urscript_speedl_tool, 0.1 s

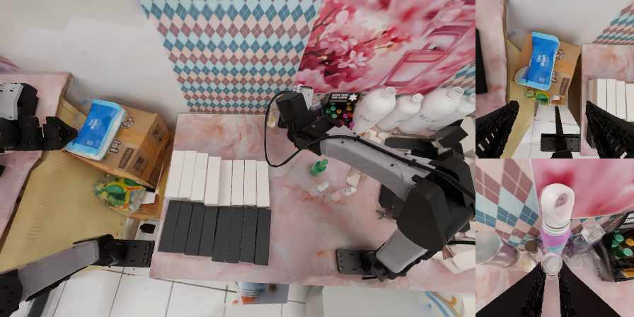R 181 573 399, 17 60 78, 98 -3 -18, 18. L -441 391 221, 1 87 49, 100 0 -2, 94. Camera 705, -2 93 36, 100 2 0

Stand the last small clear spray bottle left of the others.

speedl(in_tool([-0.032, 0.010, -0.070, 0.02, 0.03, 0.03]), a=5) # right
rq_move(248) # right
speedl(in_tool([0.000, 0.000, 0.000, 0.00, 0.00, 0.00]), a=5) # left
rq_move(0) # left
